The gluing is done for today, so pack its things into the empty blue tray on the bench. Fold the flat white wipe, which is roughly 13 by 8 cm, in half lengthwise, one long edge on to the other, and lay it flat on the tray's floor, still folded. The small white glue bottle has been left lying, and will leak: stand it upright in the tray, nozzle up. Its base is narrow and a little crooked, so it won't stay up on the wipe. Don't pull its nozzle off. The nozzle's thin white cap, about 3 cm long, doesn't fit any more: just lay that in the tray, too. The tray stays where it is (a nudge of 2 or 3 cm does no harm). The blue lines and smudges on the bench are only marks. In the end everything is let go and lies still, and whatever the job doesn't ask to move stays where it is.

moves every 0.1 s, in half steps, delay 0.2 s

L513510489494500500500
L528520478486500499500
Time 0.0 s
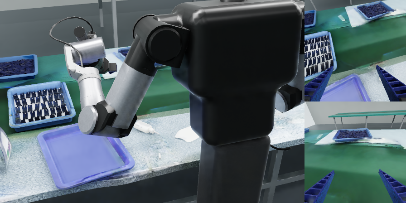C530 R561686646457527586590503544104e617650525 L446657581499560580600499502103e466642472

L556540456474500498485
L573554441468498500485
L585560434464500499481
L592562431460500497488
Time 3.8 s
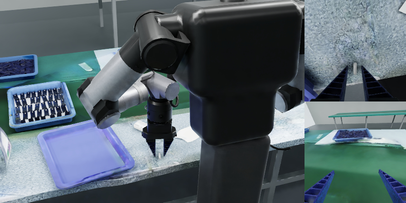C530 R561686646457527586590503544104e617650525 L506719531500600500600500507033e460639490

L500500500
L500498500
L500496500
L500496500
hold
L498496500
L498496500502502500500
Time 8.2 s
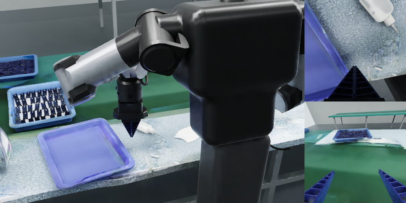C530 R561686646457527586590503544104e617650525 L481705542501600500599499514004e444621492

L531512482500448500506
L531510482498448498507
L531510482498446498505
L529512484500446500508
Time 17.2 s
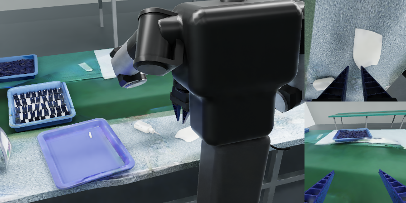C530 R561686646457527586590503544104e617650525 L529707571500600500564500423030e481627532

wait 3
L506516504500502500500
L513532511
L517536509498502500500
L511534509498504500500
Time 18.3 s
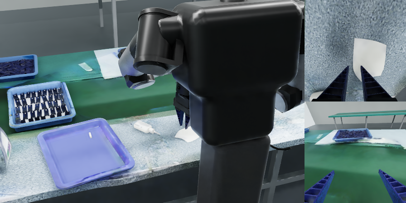C530 R561686646457527586590503544104e617650525 L532716574501600500561500421030e488628533

L504502498500500500484
L504500498500500500493
L504500498500500498493
L504500498500500498493
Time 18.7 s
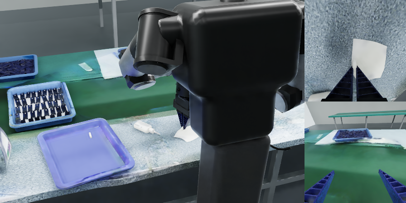C530 R561686646457527586590503544104e617650525 L532717574500600500562500421009e488629533

L502486498e491488507
L502472498e487482511
L504462496
L509460487
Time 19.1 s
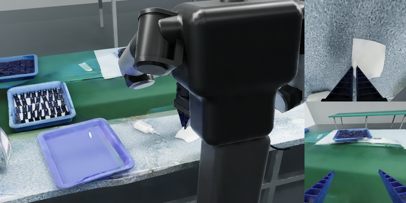C530 R561686646457527586590503544104e617650525 L532715573501600500562499422009e487628533

L518460479
L522462474
L529476464
L533490460
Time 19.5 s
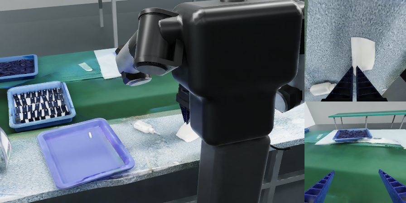C530 R561686646457527586590503544104e617650525 L535708570501600500562500422009e485626534

L533512458e512502501
L531528462e514504501
L518534475
L513534485
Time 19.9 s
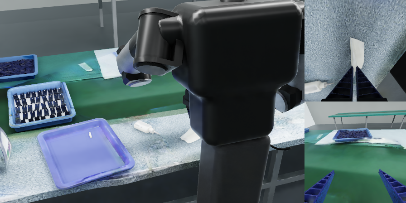C530 R561686646457527586590503544104e617650525 L541708562501600500562500422009e486627534

L505528490
L504522494
L502512498
L502504498
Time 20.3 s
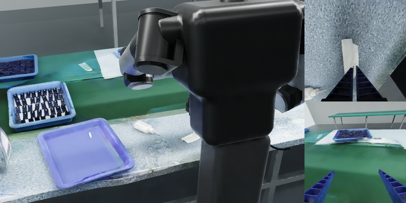C530 R561686646457527586590503544104e617650525 L543714559501600500562500421009e488629533

hold
hold
hold
hold
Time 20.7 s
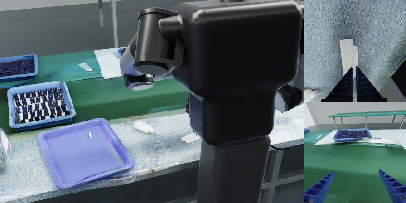C530 R561686646457527586590503544104e617650525 L543715559501600500562500421009e489629532

hold
L500500500500500500520
L500500500500500500520
L500500500500500500514
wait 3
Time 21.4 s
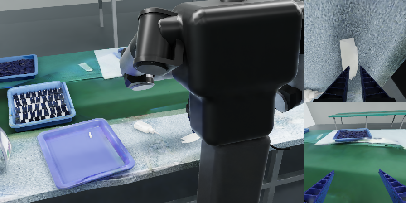C530 R561686646457527586590503544104e617650525 L543715559501600500562500421026e489629532

hold
L502510496
L504520494
L500514494500500502474
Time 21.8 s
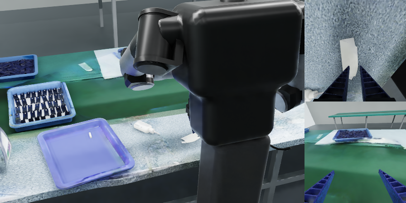C530 R561686646457527586590503544104e617650525 L543715559501600500562500421026e489629532

L498504500500500502474
L500500500500500500487
L498500500500500500492
L498500500500500500492
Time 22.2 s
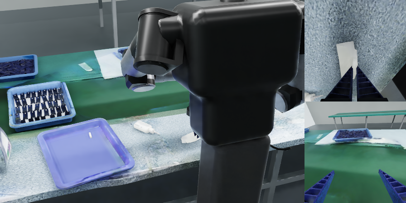C530 R561686646457527586590503544104e617650525 L544717558500600500562500421010e490630532

L498500500500500500492
L498482500
L498466500
L496462504
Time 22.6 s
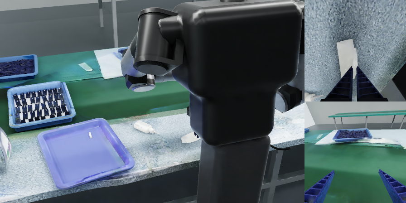C530 R561686646457527586590503544104e617650525 L544716558501600500561500421010e490630532

L498464504
L498478504
L500490504e497488510
L498496504e497490508
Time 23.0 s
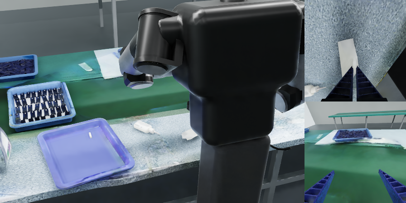C530 R561686646457527586590503544104e617650525 L544710558501600500561500421009e488628533

L496498504
hold
hold
hold
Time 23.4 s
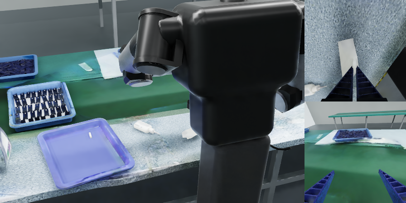C530 R561686646457527586590503544104e617650525 L544709558501600500561500421009e487627534

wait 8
L484492497500498500493
L466484493
L435468485500496500493
L415456477
L400458474500496500493
L396464470500494498493
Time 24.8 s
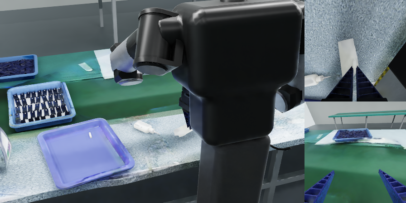C530 R561686646457527586590503544104e617650525 L533705556500600500563500422009e477625532

L390478464498494498493
L391490460500496498493
L389496457500496500493
L389498457500496500493
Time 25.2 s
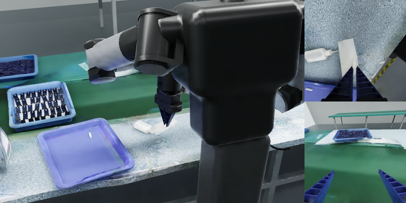C530 R561686646457527586590503544104e617650525 L510699550500600500566500425009e456618521

L389500459500494498493
L387500457500494498493
L387500457500494500493
L387500459500494500493
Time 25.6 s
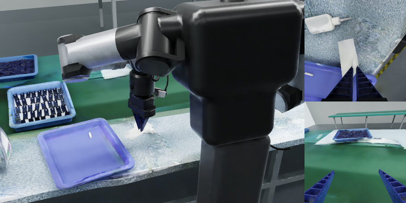C530 R561686646457527586590503544104e617650525 L486698541501600500569500427009e441608504

L386508463500494500493
L380518467500492502493e485460435
L386532473500492502493e494482451
L391540478500492500493
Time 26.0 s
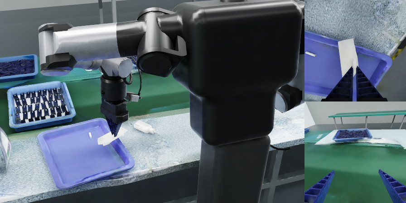C530 R561686646457527586590503544104e617650525 L462699533501600500571500430009e433595489

L412542491
L427542504
L457542515
L469538518
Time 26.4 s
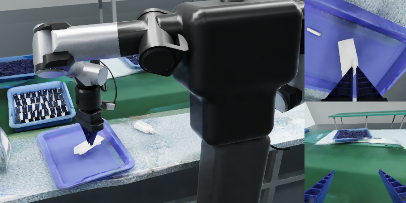C530 R561686646457527586590503544104e617650525 L442707531501600501573500432009e432594483

L483530517
L487522513
L496512506500500500523
L500504504500500500523
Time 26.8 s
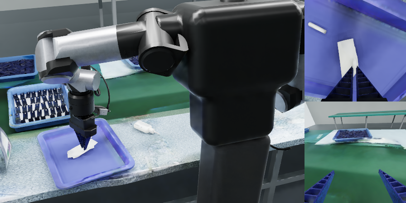C530 R561686646457527586590503544104e617650525 L436713534501600500574500433009e434599486

L502502502500500500516
hold
hold
hold
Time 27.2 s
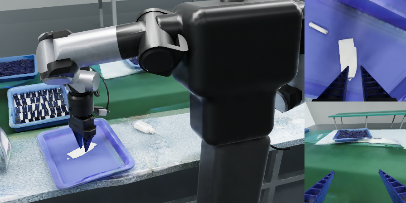C530 R561686646457527586590503544104e617650525 L436714534501600500574500433030e434600486

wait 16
L504488502504492500500
L510476507510484501500
L519458515518476501500
L531448518522468502500
L539460521522470502500
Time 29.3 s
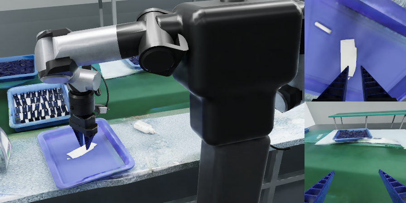C530 R561686646457527586590503544104e617650525 L437711535499600505580504440030e433598485

L542476521520474500500
L556488528524468500508
L565492537530460502508
L583500538530458500509
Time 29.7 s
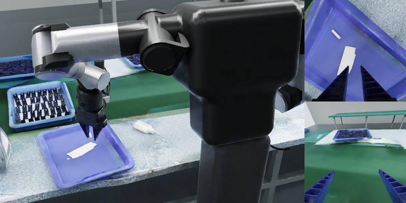C530 R561686646457527586590503544104e617650525 L444704540494598521592513463031e433595480

L583502538530456500505
L585500541530456498508
L583500538530456498506e561624493
L581502540530456500508e583630496
